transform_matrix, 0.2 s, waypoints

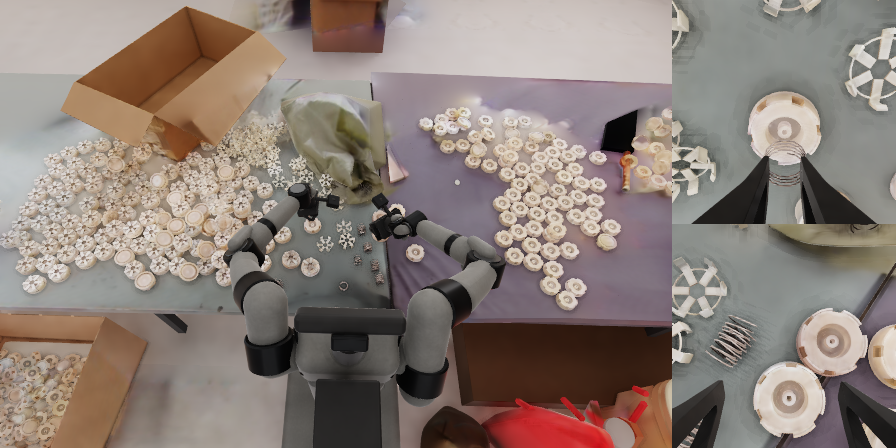R 528 -118 70, 47 35 -81, 60 -80 0, 73. L 554 128 69, -1 -9 -100, -100 0 1, 19. Camera -188 19 1233, 52 1 -85, 3 -100 0
right matrix: 0.648 0.603 0.465 0.528 0.489 -0.798 0.354 -0.118 0.584 -0.002 -0.811 0.070; gripper: 0.073
left matrix: 0.003 -1.000 -0.009 0.554 -0.996 -0.002 -0.091 0.128 0.091 0.009 -0.996 0.069; gripper: 0.019

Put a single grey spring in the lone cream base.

right matrix: 0.663 0.585 0.468 0.526 0.479 -0.811 0.335 -0.127 0.575 0.002 -0.818 0.062
left matrix: -0.003 -1.000 -0.003 0.556 -0.996 0.003 -0.092 0.125 0.092 0.002 -0.996 0.064; gripper: 0.013
